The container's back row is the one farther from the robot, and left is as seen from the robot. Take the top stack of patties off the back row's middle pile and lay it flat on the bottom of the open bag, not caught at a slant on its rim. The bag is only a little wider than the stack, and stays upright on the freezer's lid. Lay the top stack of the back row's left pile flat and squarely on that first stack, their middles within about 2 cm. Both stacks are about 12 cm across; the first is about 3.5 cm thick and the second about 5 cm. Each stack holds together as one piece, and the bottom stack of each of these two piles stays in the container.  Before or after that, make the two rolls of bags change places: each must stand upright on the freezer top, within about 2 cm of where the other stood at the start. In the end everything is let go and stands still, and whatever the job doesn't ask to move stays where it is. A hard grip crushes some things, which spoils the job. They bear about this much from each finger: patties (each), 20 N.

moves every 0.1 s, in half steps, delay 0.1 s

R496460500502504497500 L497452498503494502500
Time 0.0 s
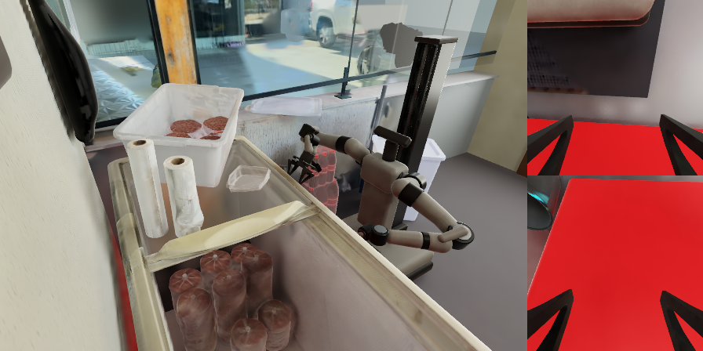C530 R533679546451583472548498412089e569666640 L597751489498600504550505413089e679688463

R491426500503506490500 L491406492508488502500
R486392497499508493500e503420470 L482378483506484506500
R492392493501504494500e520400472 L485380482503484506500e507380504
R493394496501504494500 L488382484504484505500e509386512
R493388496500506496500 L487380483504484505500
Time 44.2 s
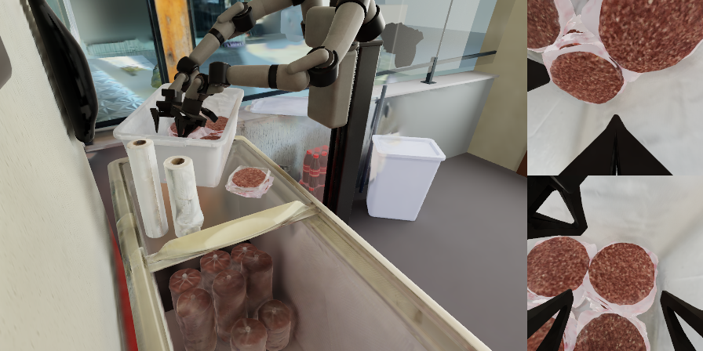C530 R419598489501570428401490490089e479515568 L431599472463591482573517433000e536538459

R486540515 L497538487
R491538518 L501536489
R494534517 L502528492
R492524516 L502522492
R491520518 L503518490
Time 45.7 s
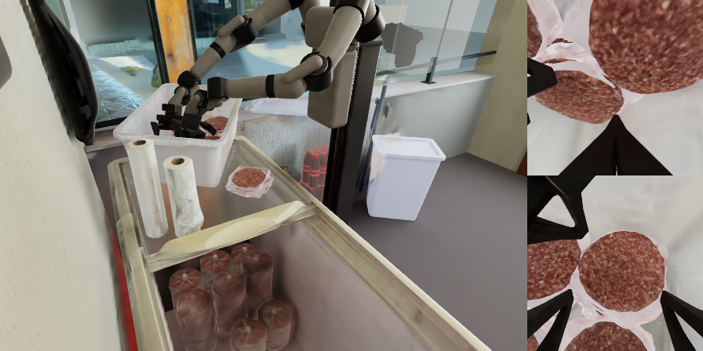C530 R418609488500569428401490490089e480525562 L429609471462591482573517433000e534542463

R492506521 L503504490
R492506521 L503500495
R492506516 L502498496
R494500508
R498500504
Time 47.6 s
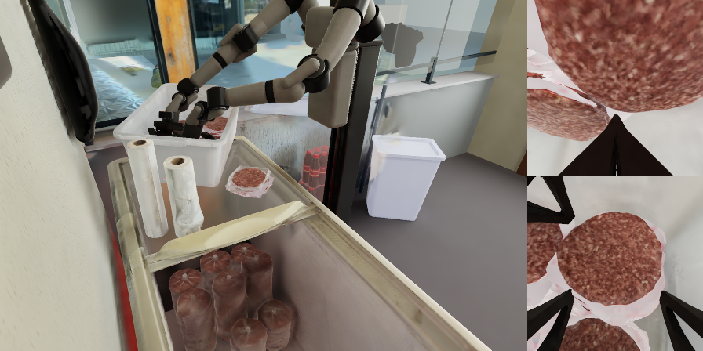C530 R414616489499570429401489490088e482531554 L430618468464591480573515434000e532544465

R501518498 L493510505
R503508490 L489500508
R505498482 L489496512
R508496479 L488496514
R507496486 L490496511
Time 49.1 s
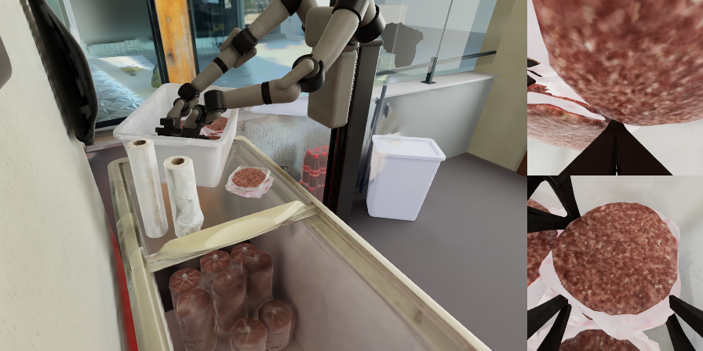C530 R415620488498572431401489492089e481534555 L428621469464591479574514434000e529545469

R512490477496496500500 L491492518
R514492478 L491492518
R511490479 L491492518
R508490480 L492492516
R507490481 L491492518
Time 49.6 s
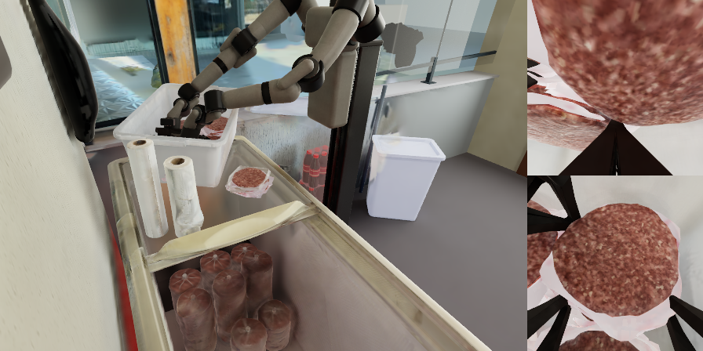C530 R415620487498572430401489492089e481534555 L428621469464591479574514434000e529545469

R511492483 L491492518
R510492485 L491492518
R508492484 L491492518
R510494485 L491492518
R510494485 L491492518
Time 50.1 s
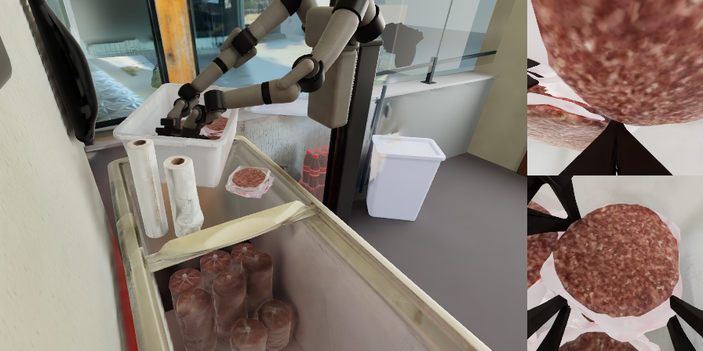C530 R415620487498571430401489492089e481534555 L428621469464591479574514434000e529545469

R508490484 L491492518
R508492484 L491492518
R508492484 L491492518
R510492485 L491492518
R510492485 L491492518
R508492484 L491492518
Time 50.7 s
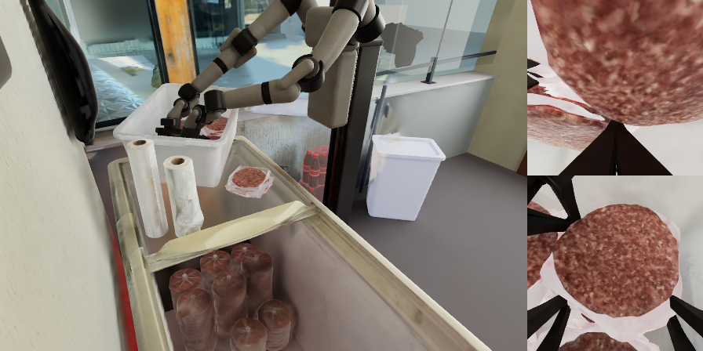C530 R415620487498571430401489492089e481534555 L428621468464591479574514434000e529545469

R510494485 L491492518
R511490483 L488488519
R511486483 L487484520
R513486484 L487478520
R512482481 L485474520
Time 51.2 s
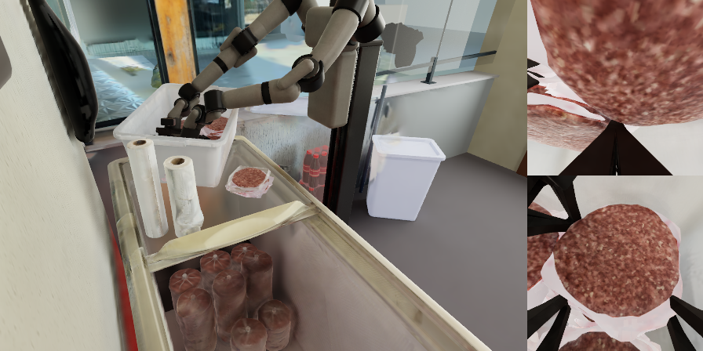C530 R415620487498572430401489492090e481534555 L428621468465591479575513435000e529545469

R510472480 L486466522504502505500
R507462481 L484454523504504505500
R502448479496496503500e488472532 L481442524504504506500
R501440480496496503500e481466546 L477430522503504508500
R501460489 L476442526504506509500
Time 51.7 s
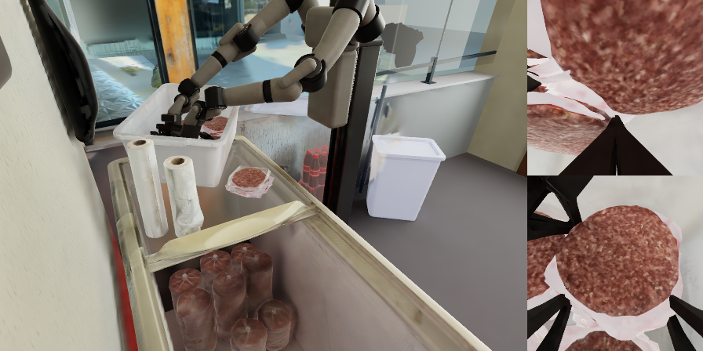C530 R416615486498572430401489491090e482530556 L430617468467592478575512435000e531544467

R502480492 L475460527505506507500
R507494490 L480472526504504506500
R509494491 L482474527504504506500
R508494493 L479474528505504507500
R507496490 L479474528505504507500
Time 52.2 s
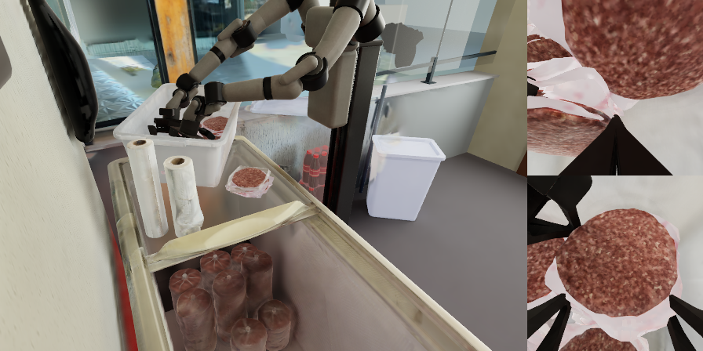C530 R415611486498571430401488491090e480528559 L429614468466592478575512435000e531543466

R507496490 L479474528505504507500
R508496493 L480474526505504507500
R508496493 L480474526505504507500
R507496490 L479474528505504507500
R507496490 L479474528505504507500
R508496493 L479474528505504507500
R508496493 L479474528505504507500
R507496490 L481476524504504505500
R507496490 L481476524504504505500
R509496491 L483478525504504506500
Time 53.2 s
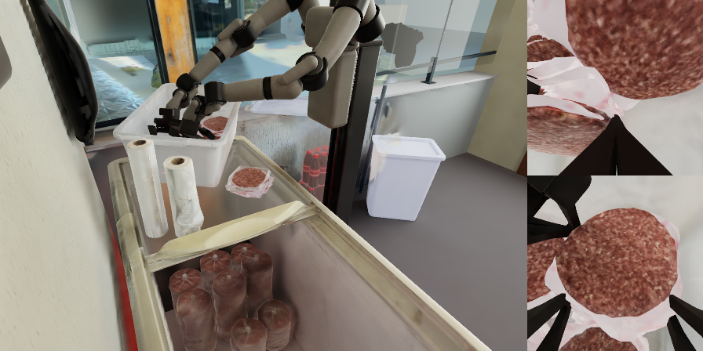C530 R415611486498571430401488491090e480528559 L429614468466592478575512435000e531543466

R510498489 L484478523504504506500
R510496489 L482478522504504505500
R510496489 L483478520504504505500
R510494489 L485480521504504505500
R510496489 L485478521504504506500
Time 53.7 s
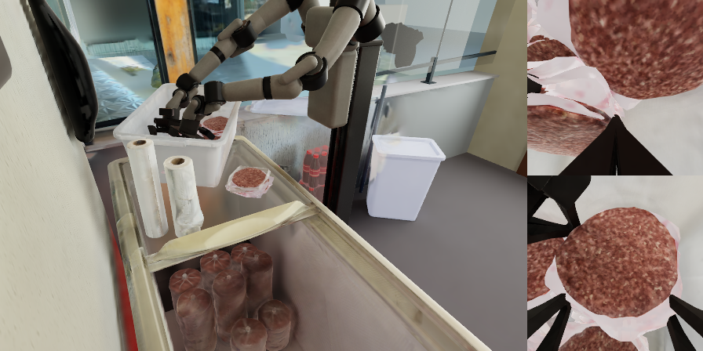C530 R415612486498571430401488491090e480528559 L429614468466592478575512435000e531543466

R511496488 L483478520504504506500
R511496488 L483478520504504506500
R509496487 L485480521504504505500
R509496487 L483480520504504505500
R511496488 L483480520504502506500
R510496489 L483480520504504506500
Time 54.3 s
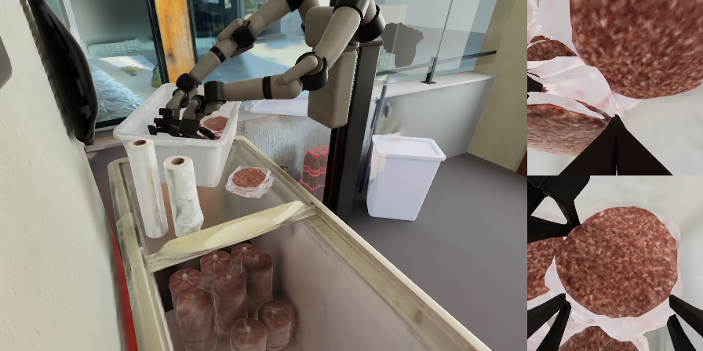C530 R415612487498572430401488491090e480527560 L429614469466592479575513435000e531542466

R511494488 L485480521504504505500
R511448488 L485432521504504505500
R512400486 L485386521504504506500
R502362483 L476350517500504509500
R501360485495496502500 L476344517502504510500
R523372482496496500500 L497358514504502506500
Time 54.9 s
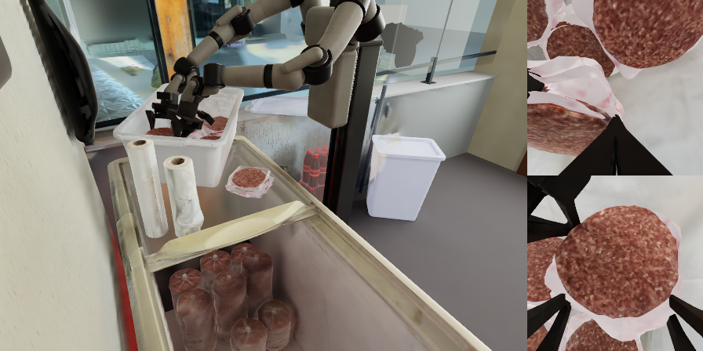C530 R416595487498572431401489492090e479516568 L429597469467592479575512435000e534537461

R544380480496494498500 L517366511502502505500
R573398472496492498500e509432547 L546388506502500505500e549466453
R592414469496492498500e512440547 L568404499502500505500e568466447
R600446468496490495500 L575444498503500504500
R594468470496490495500 L569470497504498502500
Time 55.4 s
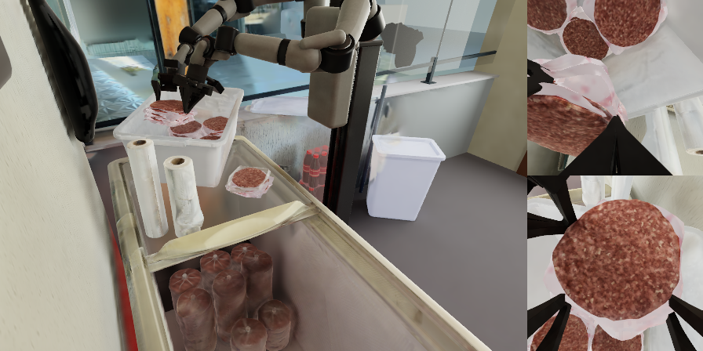C530 R427573485499572431401489490090e480500579 L441572468467592478576513436000e544527451

R591482472497490496500 L564482499
R566486476497492496500 L538488504
R566482473496492495500 L539488502501498503500e539462486
R579482473496492495500 L552486504e551454484
R592482470497492496500 L564482499501500503500
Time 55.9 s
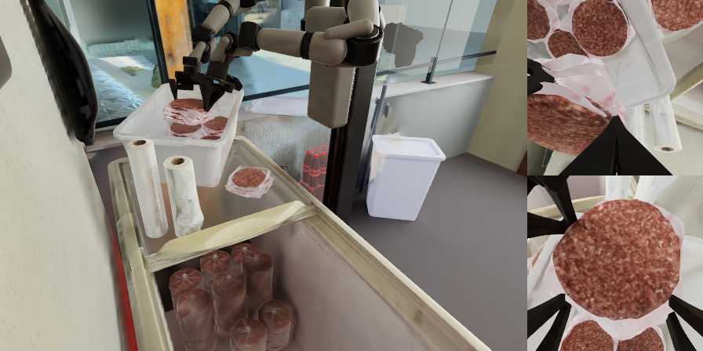C530 R443572482502572431401491487090e482495582 L457572466469592478578511439000e558522444

R563478474496494498500 L534480499
R564480476495492497500e501496507 L534484504504500505500
R577484477496492495500e500498509 L549486505504500505500
R591484472496492495500 L564488499
R566484476496494495500 L538492501
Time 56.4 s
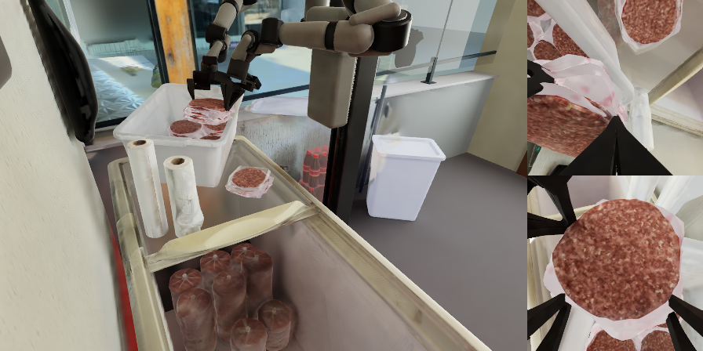C530 R456571480504572431402490485090e483493584 L471570464471593477580510440000e570515441

R567486478496492495500 L538492504503500504500
R579486478497492496500 L550490503e552448509
R593486476498492495500 L565490500504500502500e562434516
R567482474496492495500 L537482499
R561484473494494499500 L530486498499500506500
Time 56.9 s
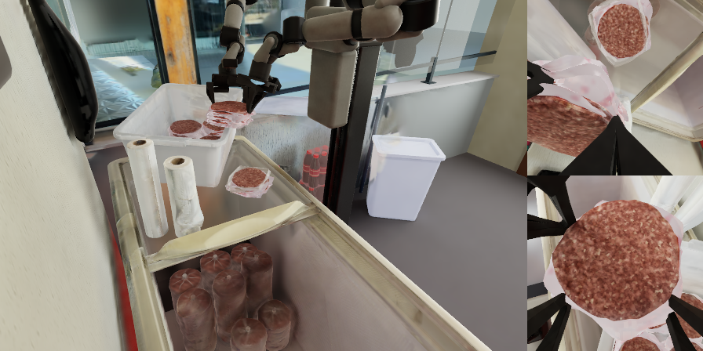C530 R472572477508572431402494482090e483493583 L488571462473594477581509442000e585503443

R575494476495494497500 L545496500501500507500
R594500474496492495500 L563504496
R566494476496494495500 L535498498
R557510477496496495500 L525514499499504502500e520474519
R560530479496500495500 L529534501501508503500e516480517
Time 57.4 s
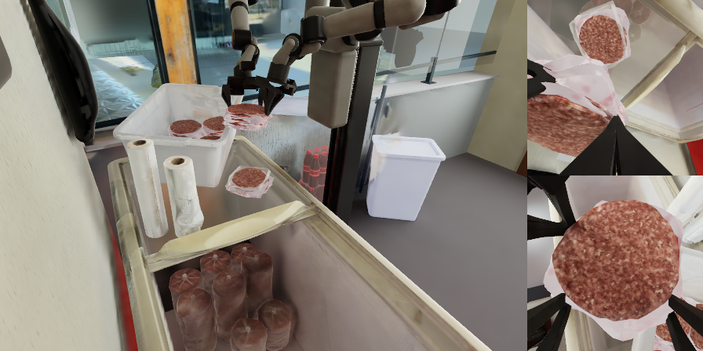C530 R485574474508572431402493481090e483494580 L500573459474594476583509444000e596496447

R571540480496500495500 L534538499500508504500
R545514478495500497500 L509514500499508506500
R535526484496500495500e489538486 L503528504500508504500
R531544484495502497500e489554483 L495548504502512505500
R534560486496502495500 L499560506503512504500
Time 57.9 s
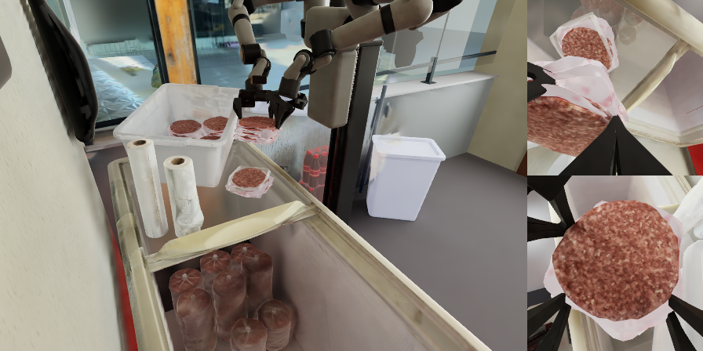C530 R493585473506572431401493484090e480502575 L508584458473593477581508441000e599494449

R529536488496502495500 L494540508503510504500e480508494
R518524487 L486528509502508505500e477504497
R511520483494502499500 L475516505498510508500
R504518484493504501500 L470512507499510511500
R514520489 L482518513502508505500
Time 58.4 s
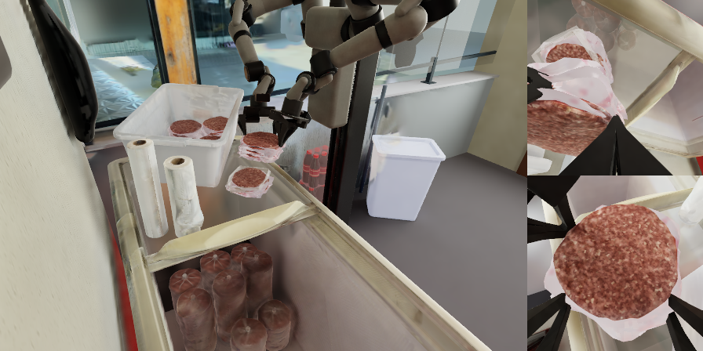C530 R495597473504571430401494488090e479512572 L510596457473594478578508438000e595498448

R516514490497500496500 L482516513502508505500
R514506487 L481510511502508505500
R512502486 L481504511501506507500
R514500487 L483502511502506505500
R513500488 L483502511502506505500
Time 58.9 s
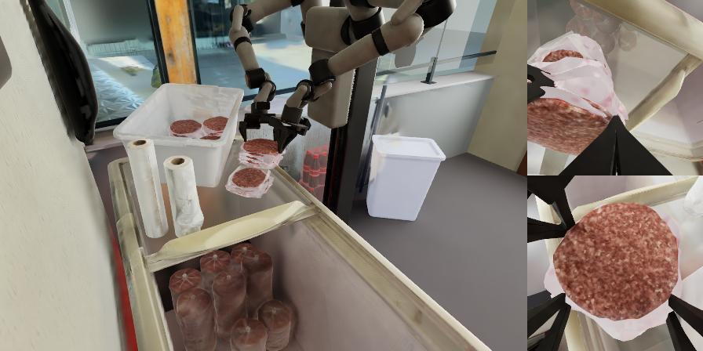C530 R495602473503572431401495490090e479516571 L510601457473594479577508436000e593501447

R513498488496500500500 L483500511502506505500
R513498488 L483500511502506505500
R513498488 L483500511502506505500
R511496488 L482498513502506505500e487496500
R511492488495498497500 L482494513502506505500e488492501
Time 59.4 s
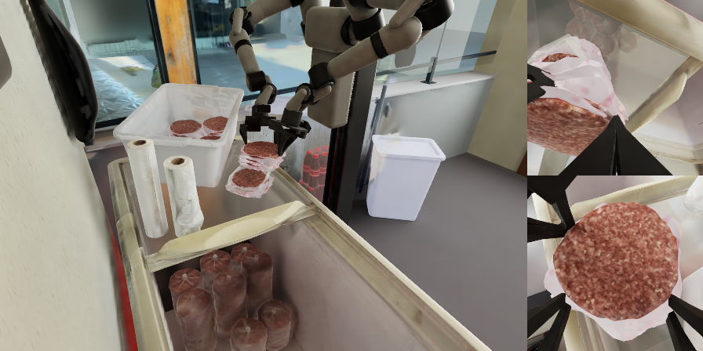C530 R496605473502572431401494491090e479518570 L510604457473594479576508436000e592502446

R512488486495498497500 L479486510501506507500
R507486486494498499500 L478484511503504508500
R509486487 L478486511503504508500
R509486487 L478486511504504506500
R509486487 L480486512502504505500
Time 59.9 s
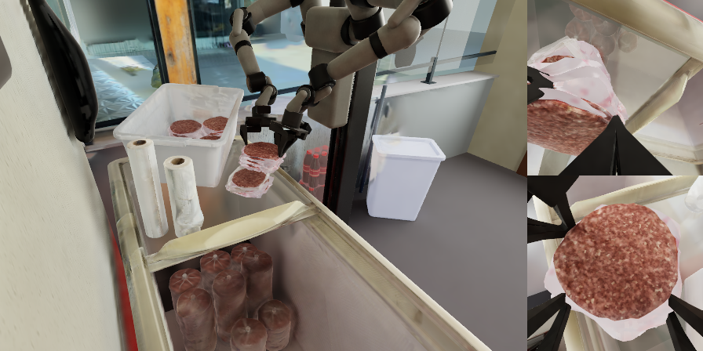C530 R496605473502572431401494491090e479519570 L510605457473594479576508435000e591502446

R509486487 L480486512501504507500
R509486487 L480486512502504505500
R509486487 L480486512502506505500
R509486487 L480486512502506505500
R509486487 L478484511501506507500
R509486487 L478486511501506507500
R497508485496506495500 L460506509503514504500
R484526483495514493500 L443522507502520501500
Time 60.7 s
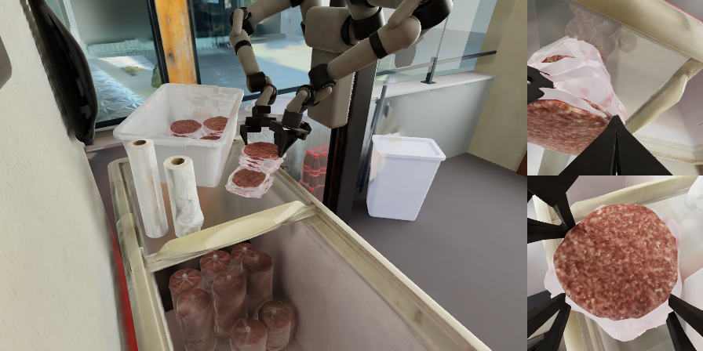C530 R495606473502572431401495491090e479519570 L510605456473594479575507435000e590502446

R489518483495512493500 L446514508501516503500
R494514486496508494500 L457514514504516502500
R491512482496508495500 L454514510504516502500
R494506481494506495500 L457506509503512504500
R498504486496502495500 L463504515502510505500
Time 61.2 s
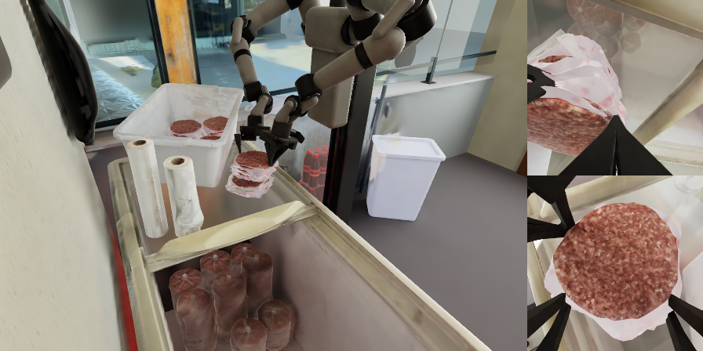C530 R490613472497572431400498502090e479526569 L502612455474595482569505428000e582508444

R497502485495500497500 L465506516502508505500
R497498485495500497500 L463500515502506505500
R501498485495498497500 L469500516504506506500
R504498484495498497500 L472502515502504505500
R504498484495498497500 L471500512502504505500
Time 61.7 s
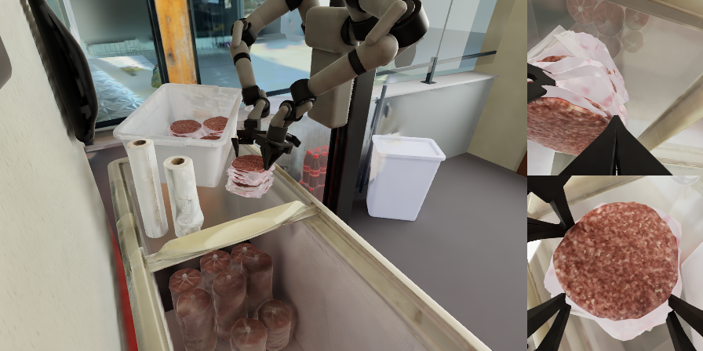C530 R487617473496572431400499504090e480528569 L499615455474595483567505426000e579511443

R506494483494496499500 L475498514502504505500
R507492481494496499500 L478496513502504505500
R509494482495498497500 L478498513502504505500
R511496483495498497500 L479500514502504505500
R511496483495496497500 L479498514504504506500
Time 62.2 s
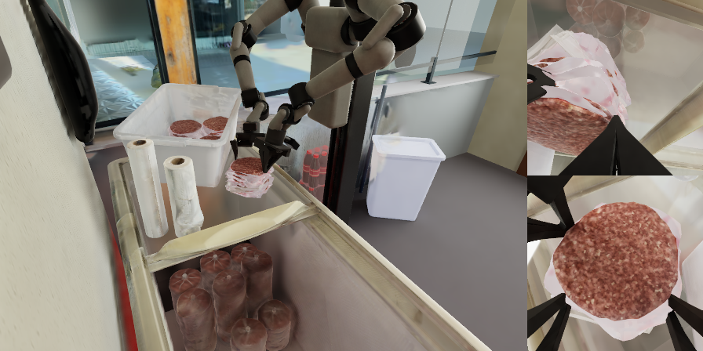C530 R486619473496572431400499504090e480529569 L498618455474595482567504426000e577513443

R510494485495496497500 L478494516504504506500
R512492486 L480492517504504505500
R512492486 L480492517503504504500
R512492486 L478492516502504505500
R512492486 L478490516502504505500
R512490486 L480492517504504505500
R512490486 L480492517504504505500
R512490486 L480490517502504505500
R512490486 L480490517502504505500
R512490486 L480492517504504506500
R511492488 L480492517504504506500
R512490486 L480492517504504505500
R512490486 L480490517504504506500
R507492490 L485492512502504505500
R505494494 L488494510504504505500
R502496496 L493496505504504505500
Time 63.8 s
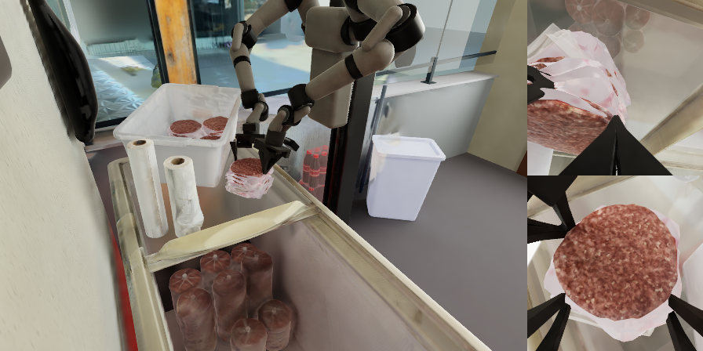C530 R486620472497571430400499504090e480530569 L498618454474595482567505426000e577514443

R497496501 L497496501502504505500
R493498505 L502498496
R488498510 L506496492
R486498515 L509496487
R479498519 L511496483
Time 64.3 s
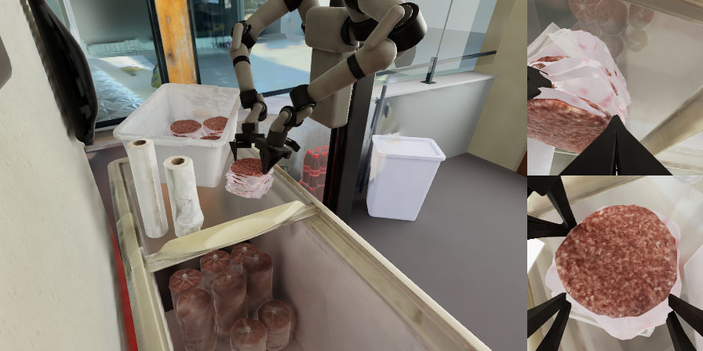C530 R486619473499570429400501502090e480530570 L499618454471594484566508425000e578513443

R482500522 L515496480
R483500525 L519496481
R493496523 L529494479
R501496525502504505500 L535492480
R512488520502504505500 L541482476
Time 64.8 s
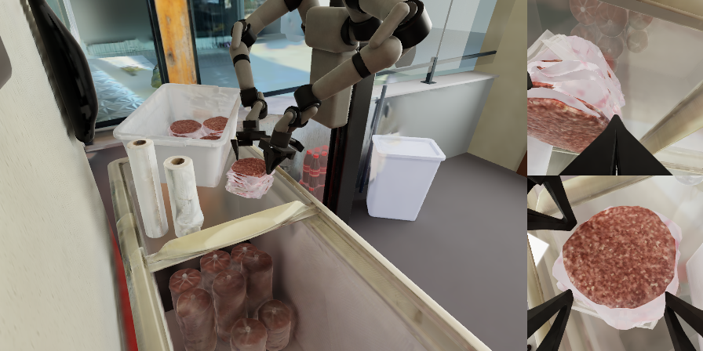C530 R488618474501569428400503501090e479529572 L501618453470594486566509425000e581512443

R521480515 L549474475
R523464512 L549460475
R520454513 L546448476
R506446510 L531438478496500500540
R493446510504504505500e501422489 L522436480496498498540
